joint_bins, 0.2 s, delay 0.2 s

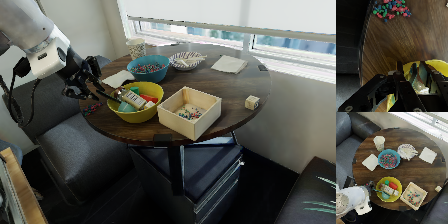R joints -8 -27 2 -168 30 162 41, 409 -39 96, 38 11 -92, 89 25 39, 31. Camera 230 -574 386, 51 61 -61, 71 -70 -12

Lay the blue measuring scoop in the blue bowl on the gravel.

127 128 129 128 129 127 127 81
